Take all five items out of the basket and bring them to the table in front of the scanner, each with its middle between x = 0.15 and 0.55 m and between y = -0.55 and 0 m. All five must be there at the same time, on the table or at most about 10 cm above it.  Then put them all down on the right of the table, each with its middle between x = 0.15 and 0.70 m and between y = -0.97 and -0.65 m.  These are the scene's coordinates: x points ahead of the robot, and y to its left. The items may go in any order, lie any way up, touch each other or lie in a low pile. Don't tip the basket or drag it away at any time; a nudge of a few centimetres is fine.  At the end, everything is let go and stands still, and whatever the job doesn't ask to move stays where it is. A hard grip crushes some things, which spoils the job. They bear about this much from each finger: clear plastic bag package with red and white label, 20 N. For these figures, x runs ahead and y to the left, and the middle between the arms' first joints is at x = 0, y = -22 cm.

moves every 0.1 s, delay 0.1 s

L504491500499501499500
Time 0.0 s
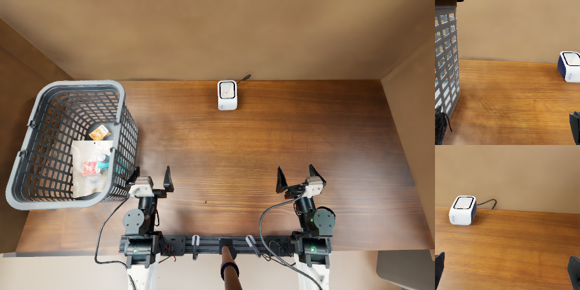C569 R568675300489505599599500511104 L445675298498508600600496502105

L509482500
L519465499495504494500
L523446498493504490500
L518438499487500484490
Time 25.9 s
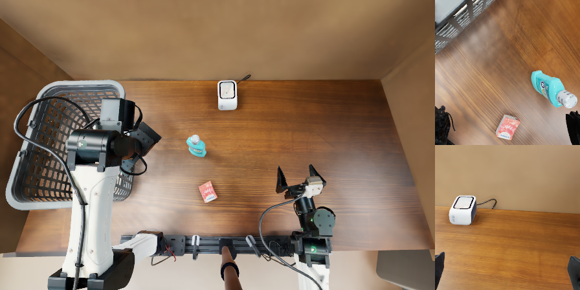C569 R568675300489505599599500511104 L441646305490594533562480576099

L415487528507492511500
L417498529507494511500
L425511525506498510500
L434521523504501509500
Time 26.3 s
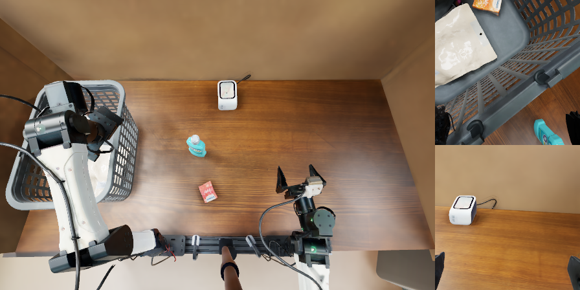C569 R568675300489505599599500511104 L413645316478590537552479582099

L444533520501505509500
L449540520499507510500
L455545519499510511500
L459548519499511513500
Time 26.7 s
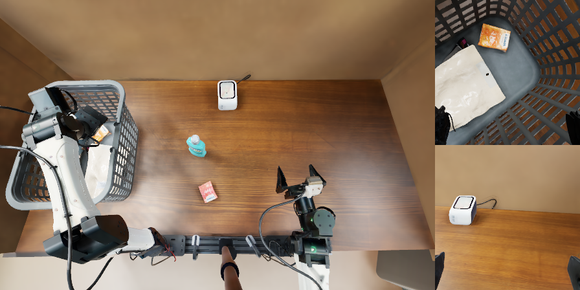C569 R568675300489505599599500511104 L392660325470586542557481580099

L465551518498513514500
L468554518496514515500
L472553517496513515500
L474551516496512514500
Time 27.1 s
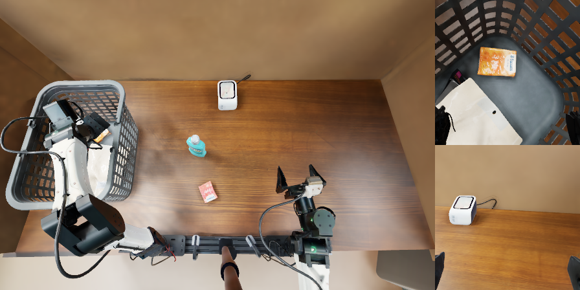C569 R568675300489505599599500511104 L382680333465581547569489571099

L478542512496509512500
L479534511496507510500
L483522508498504508500
L484513506499502506500
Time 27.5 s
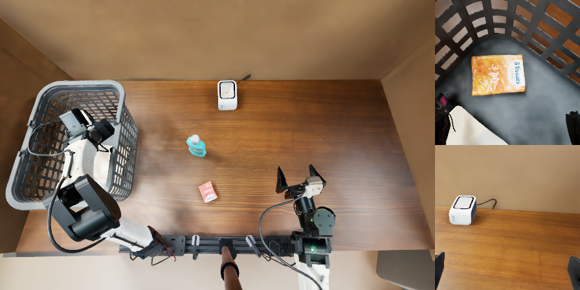C569 R568675300489505599599500511104 L378695337464580548577497564099

L487503503499500505500
L488497502500499504500
L489493502501498504500
L489492502502498504500
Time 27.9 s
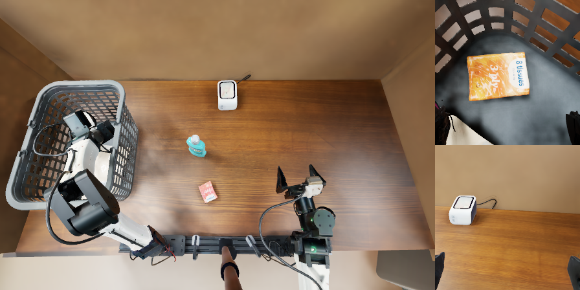C569 R568675300489505599599500511104 L378698338464580548578498562099

L489492502502498504500
L489492502501498504500
L491494500501498503500
L492494501501498503500
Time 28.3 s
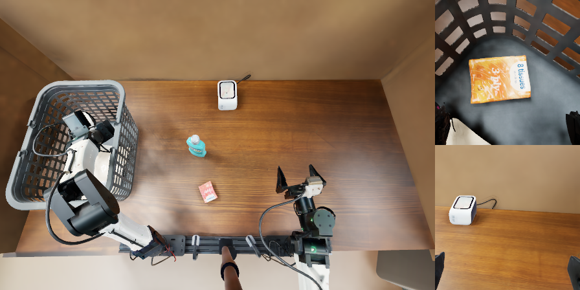C569 R568675300489505599599500511104 L377697338463579548578499563099

L494494502
L496495502
L497496502
L498496503
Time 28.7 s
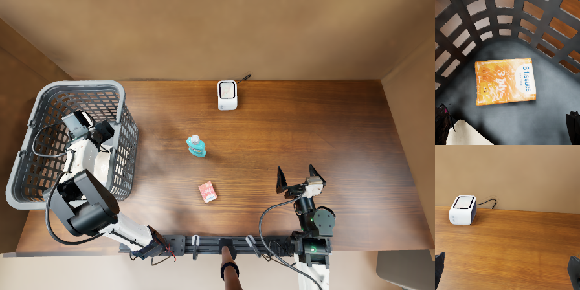C569 R568675300489505599599500511104 L375697337461579547577500564099

L498496503
L499497502
hold
hold
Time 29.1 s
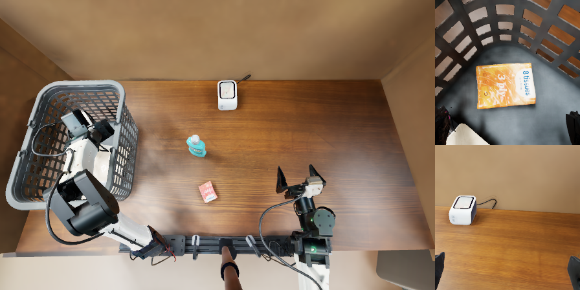C569 R568675300489505599599500511104 L375696338460578548577500564099

hold
L496509503500502499500
L493517506500503499500
L490529509499505499500
L490537512499506498500
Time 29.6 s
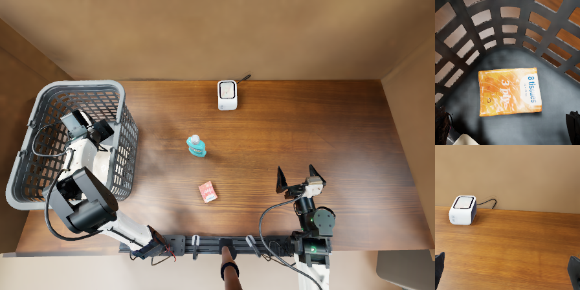C569 R568675300489505599599500511104 L372699339459578548577501564099

L493534513499506498500
L496528512500505498500
L500519511501504498500
L502517509501503497500
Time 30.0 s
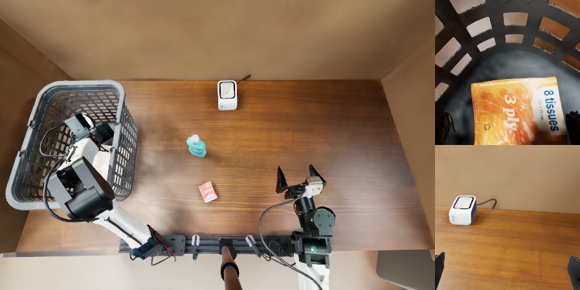C569 R568675300489505599599500511104 L368709343460578548579502561099

L504513505500503497500
L505510502500502497500
L506507501500502497500
L506507501500502497500
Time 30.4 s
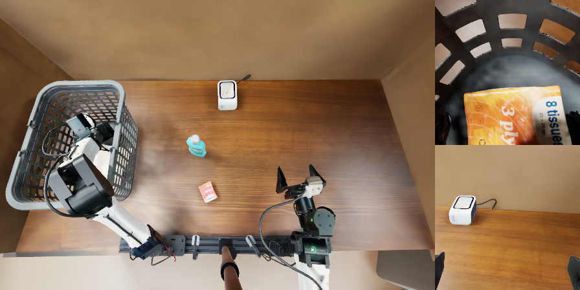C569 R568675300489505599599500511104 L367711344460577549579502561099

L506507500500502497500
L506507501500502497500
L506506500500502497500
L505506499499501497500
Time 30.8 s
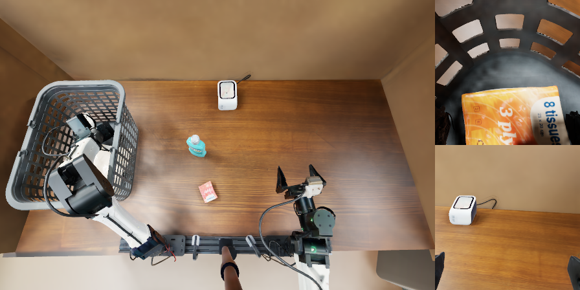C569 R568675300489505599599500511104 L367712345461577550580501560099

L504505499
L503504498
L502503498
L501503498
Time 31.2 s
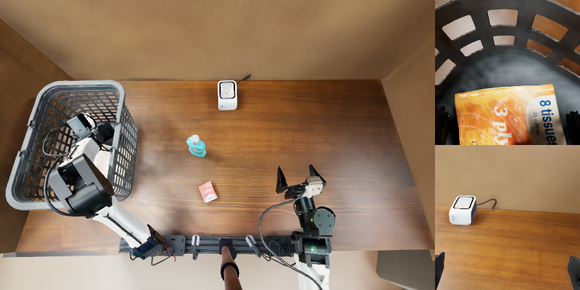C569 R568675300489505599599500511104 L368712345463578551581500559099

L501502498
L501502499
hold
hold
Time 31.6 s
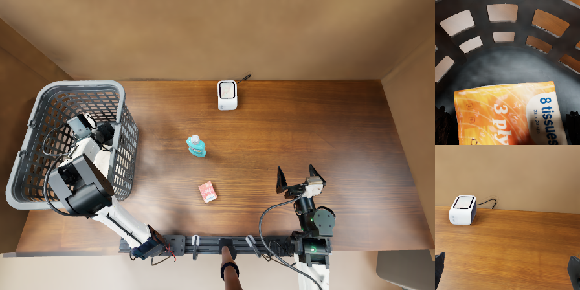C569 R568675300489505599599500511104 L368712345463578550581500559099

L500501499500500500469
L500500499500500500469
L500500500500500500487
L500500500500500500493
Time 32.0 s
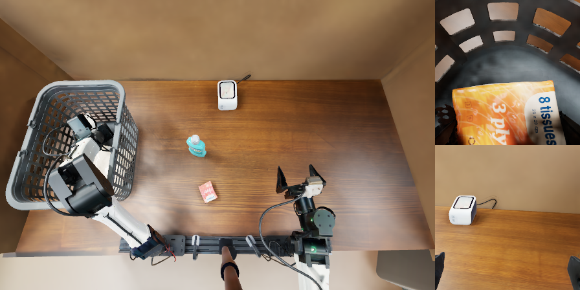C569 R568675300489505599599500511104 L368713344463578550581500559076

L500500500500500500493
L500500500500500500493
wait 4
L500490500500500500506
L500479500
L502460499
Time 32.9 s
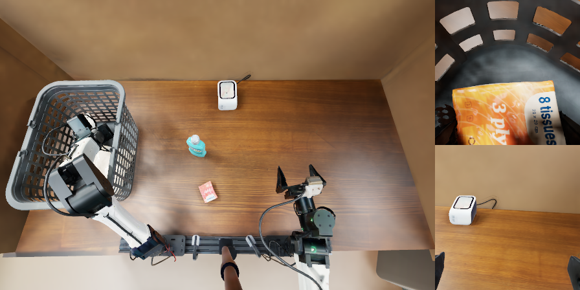C569 R568675300489505599599500511104 L369713344464579549581500559076

L504440499502502502500
L509420497505504503500
L511404499508506505500
L515396499509508506500
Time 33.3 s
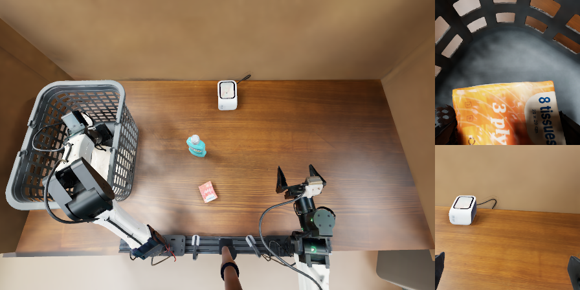C569 R568675300489505599599500511104 L372705339470586542581500559076

L518395499509509507500
L522400496509510506500
L527405495508512506500
L532408493508513506500
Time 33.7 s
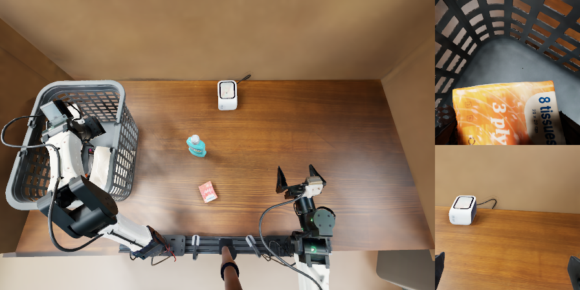C569 R568675300489505599599500511104 L378682334473586543584499554076

L535409492509514506500
L539412490509515506500
L543415489509515506500
L554420485509518506500
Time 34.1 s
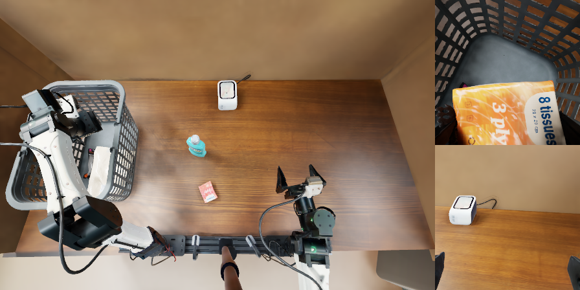C569 R568675300489505599599500511104 L389662329480587545590498544076

L563425482509521506500
L572436477509525506500
L577447475510527506500
L580468473510530506500
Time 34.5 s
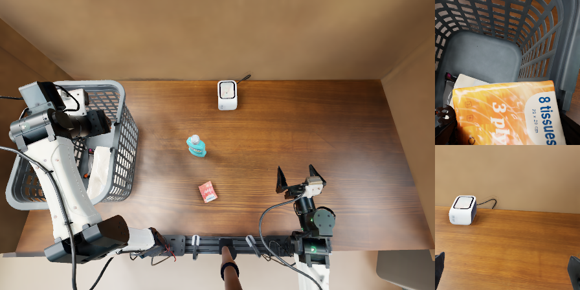C569 R568675300489505599599500511104 L412643322491586551598498521076

L582490469508531504500
L576516468506531503500
L570529471507530502500
L561542471506528501500
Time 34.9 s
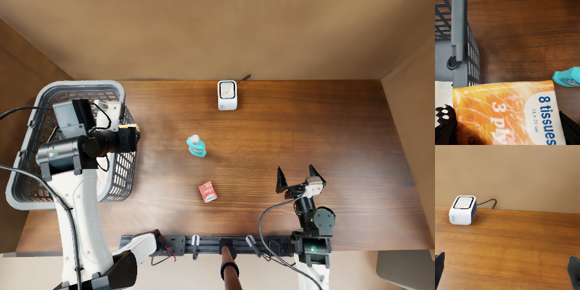C569 R568675300489505599599500511104 L437648312506584555599499490076

L555549472506527501500
L548555472506524500500
L543559473506523499500
L538562474506522499500
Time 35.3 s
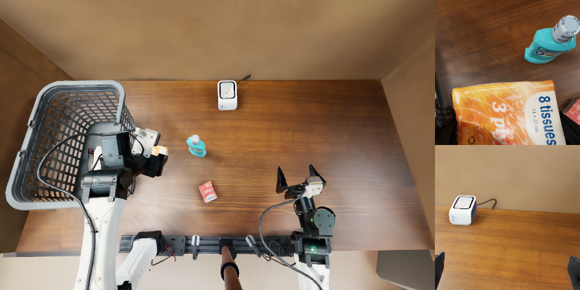C569 R568675300489505599599500511104 L453669303521582553594499466076

L536564475506521499500
L533564477505520498500
L530562479505518498500
L524555483505516498500
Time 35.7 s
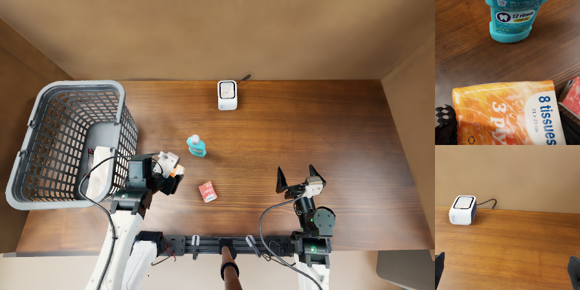C569 R568675300489505599599500511104 L461691297530581550587498451076

L520550485505514498500
L515540490505510499500
L512536491502508499500
L508527494502506499500
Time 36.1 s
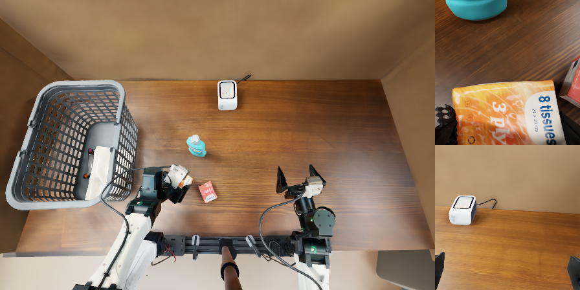C569 R568675300489505599599500511104 L466709293537579549582498442076

L506521497502505500500
L505514498503504500500
L505511498503503500500
L505505499504503500500
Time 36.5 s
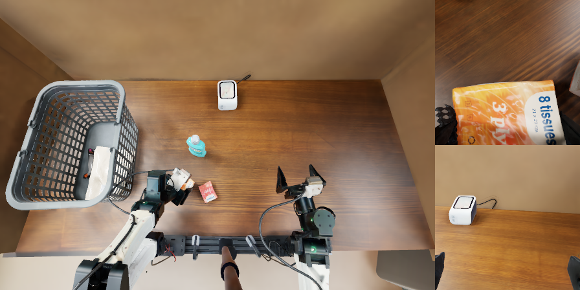C569 R568675300489505599599500511104 L467718292538579548581497441076

L504501499504503500500
L504497500504503500500
L504497500504503500500
L504497501504503500500
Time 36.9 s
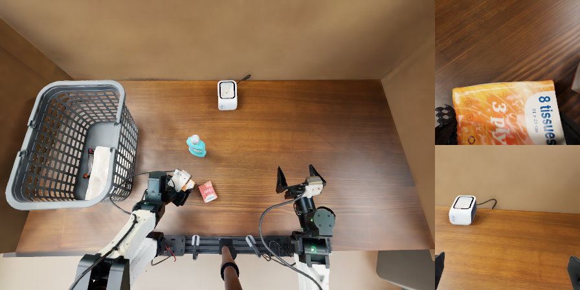C569 R568675300489505599599500511104 L467719291538580547580497441076

L504497500504503500500
L503497500503502500500
L502497500
L501497502
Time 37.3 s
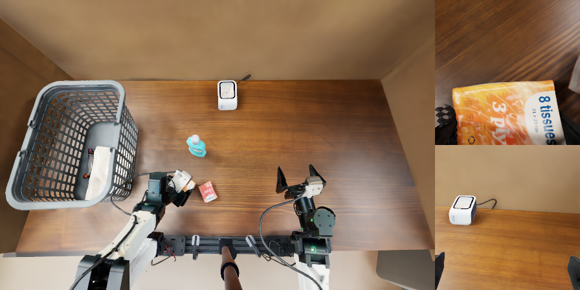C569 R568675300489505599599500511104 L467719291538579548579498439076

L501497502
L501498501
hold
hold
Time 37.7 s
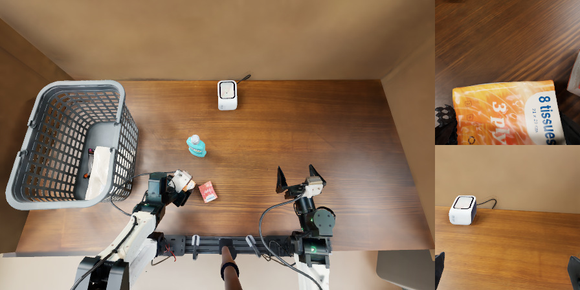C569 R568675300489505599599500511104 L468718291539578549579499439076

hold
hold
L500500500500500499521
L500500500500500500521
L500500500500500500512
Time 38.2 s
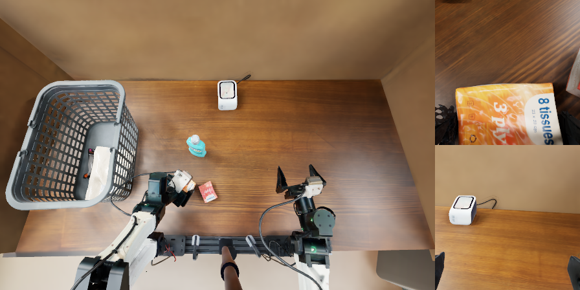C569 R568675300489505599599500511104 L468718291539578549579499438096

hold
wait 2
L496491496
L493482492
L488462491
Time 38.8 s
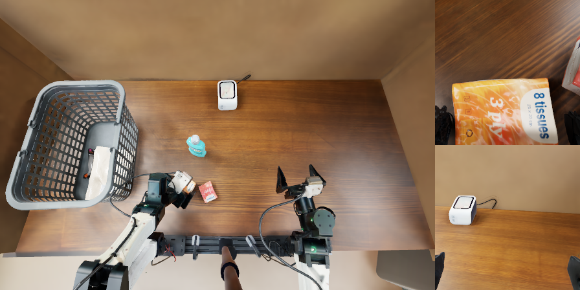C569 R568675300489505599599500511104 L468717289539579547579498438096

L485445495503499500500
L484424508505496502500
L483413515504493503500
L480409521501488505500
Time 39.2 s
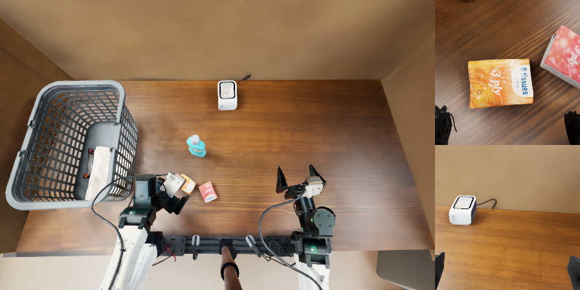C569 R568675300489505599599500511104 L463698285537582544580495441096

L477411523500484507500
L472415524498480508500
L468420524496477508500
L461423525496472508500
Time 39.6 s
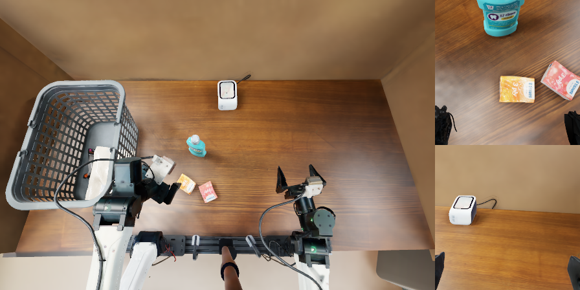C569 R568675300489505599599500511104 L458671290528584547587499450096

L455425526497469508500
L443434526497463508500
L435442525497459507500
L428459522496456506500
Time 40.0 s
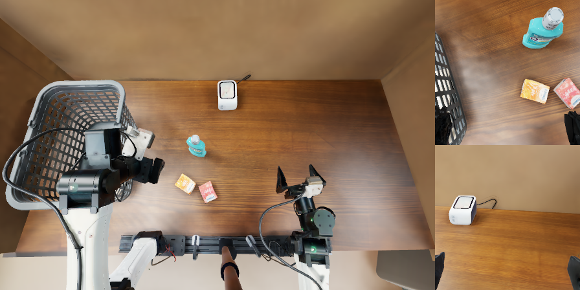C569 R568675300489505599599500511104 L446647298509588547597502477096

L425470520496455505500
L421484518495455503500
L419493517495455503500
L417508515494456503500
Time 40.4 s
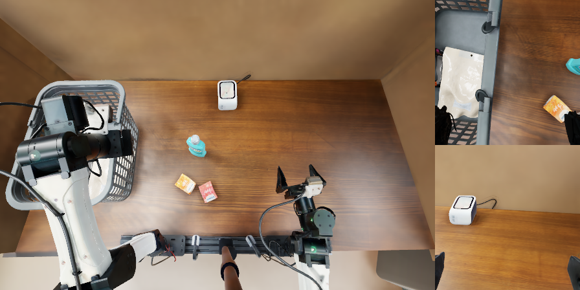C569 R568675300489505599599500511104 L421638307485590540597505525096

L416519514493457503500
L423532512492460504500
L429540512491464506500
L440547510490469507500
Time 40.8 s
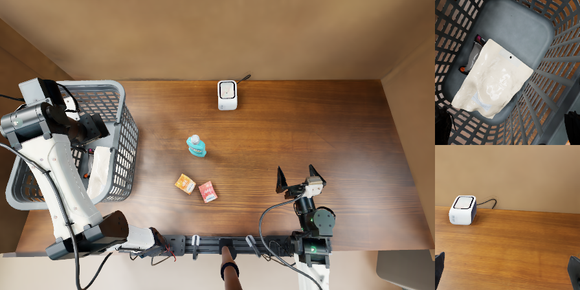C569 R568675300489505599599500511104 L398648313471593524580510559096

L446553507489472508500
L454561504487475508500
L458565502485476509500
L463565501485479509500
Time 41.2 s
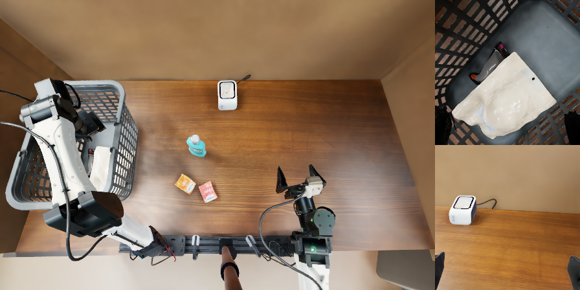C569 R568675300489505599599500511104 L387663318463593510567519572096

L466562500486482509500
L473553497489486508500
L477545496491488508500
L482533494493491507500
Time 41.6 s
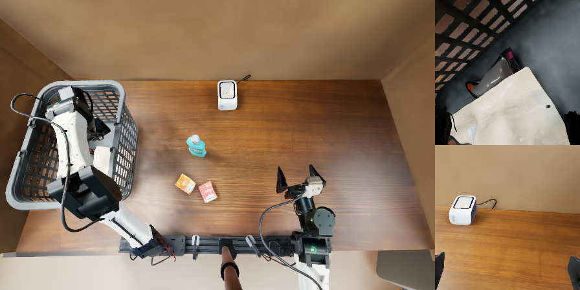C569 R568675300489505599599500511104 L379684322458590494554530578096

L485526493494493505500
L489517492495495504500
L490511492496496504500
L490509492496496503500
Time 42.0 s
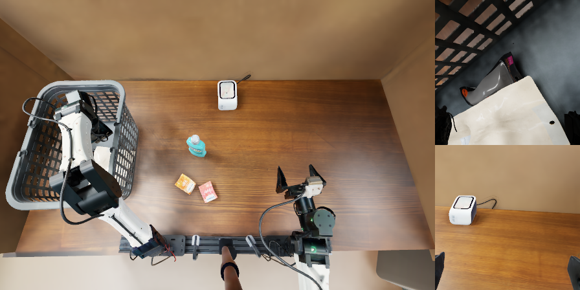C569 R568675300489505599599500511104 L378688322456590492552532579096

L491507492496496503500
L491506492496496503500
L491506493496496503500
L492506493496497503500
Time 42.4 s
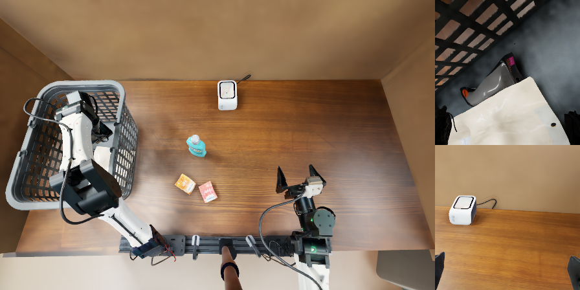C569 R568675300489505599599500511104 L377689321455589491551533580096

L494504495497498502500
L497501497
hold
hold
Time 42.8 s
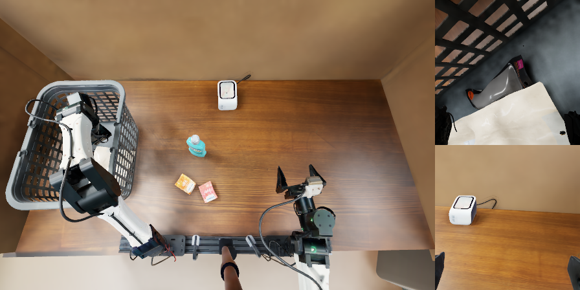C569 R568675300489505599599500511104 L375690320453588488548537580096

hold
hold
L502507500501496501500
L503512499501492502500
L505522499503487504500
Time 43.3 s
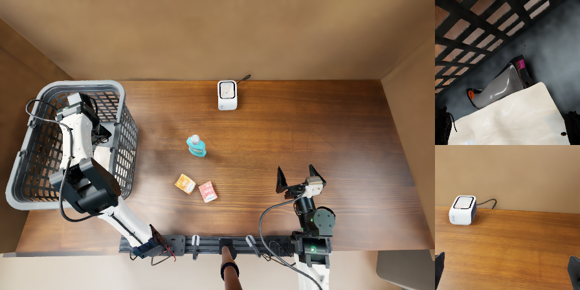C569 R568675300489505599599500511104 L375691319453587486546537581096

L506529501504483507500
L504533500504486506500
L503533502503490505500
L502525496502495503500
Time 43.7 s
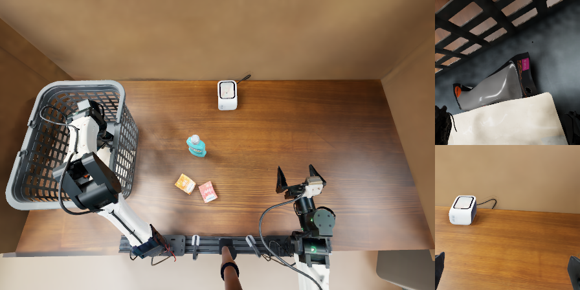C569 R568675300489505599599500511104 L375702318451585481530537588096

L501518492501498502500
L501508489
L501498489
L502483489501499500500
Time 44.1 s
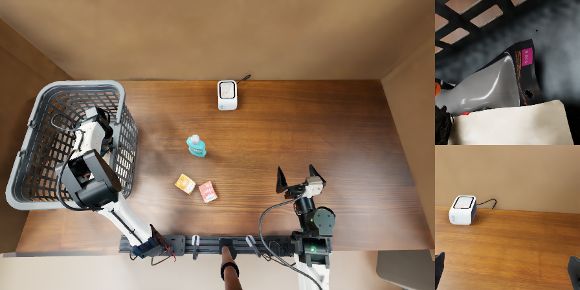C569 R568675300489505599599500511104 L375709316450584481528537589096

L502471488
L503457486501496499500
L502444488504493500500
L502436491507490501500
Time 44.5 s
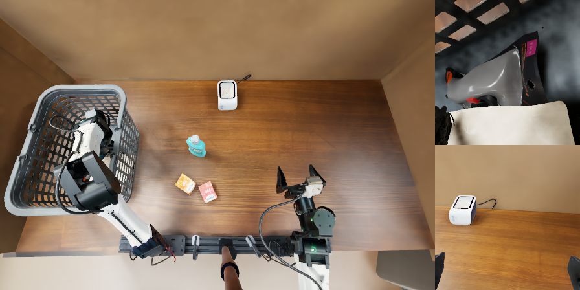C569 R568675300489505599599500511104 L378704310454585473527542587096

L503435492509488502500
L507438489508486502500
L510442487508485502500
L513446485511484503482
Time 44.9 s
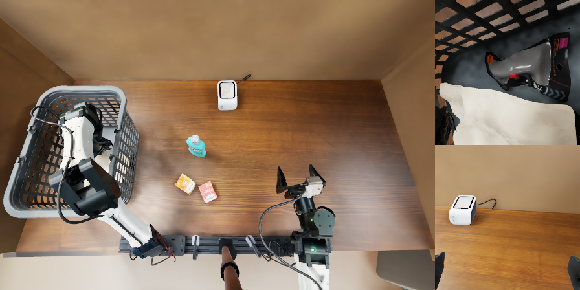C569 R568675300489505599599500511104 L380690305458585467518543588096

L516449483513483503482
L517454480516482505474
L516460479519482507482
L517466471517484506473
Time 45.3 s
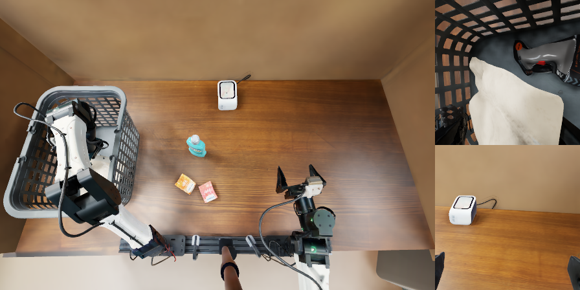C569 R568675300489505599599500511104 L385677298461586467499536593062

L518471464514486504481
L515477463510490502480
L513481464507494501488
L510485471504497500490
